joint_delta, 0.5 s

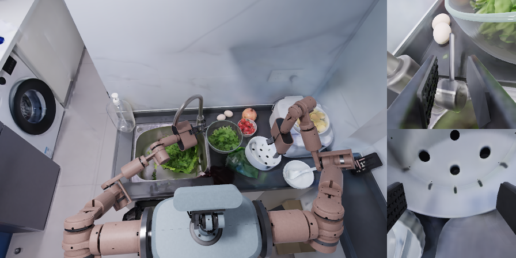R joints -40 54 70 -98 56 134 -62, 411 -420 305, -5 -2 -100, 100 2 -5, 82. L joints -118 -89 151 -84 -17 31 18, 584 -51 270, 51 -76 -40, -84 -34 -42, 26. Camera -80 39 1374, 52 -3 -86, -6 -100 0

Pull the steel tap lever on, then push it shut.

L473460485588421477606498
